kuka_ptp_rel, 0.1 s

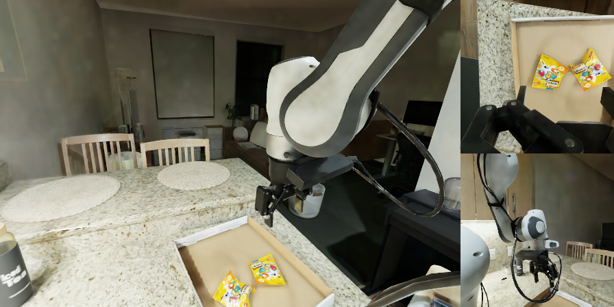R joints -7 -13 11 -163 -8 151 19, 362 7 263, 2 -11 -99, 12 99 -11, 90. Camera 101 361 555, 77 -56 -30, -58 -81 2

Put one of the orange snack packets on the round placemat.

PTP_REL {A1 1.12, A2 6.58, A3 -4.80, A4 2.30, A5 -12.30, A6 5.93, A7 11.38}
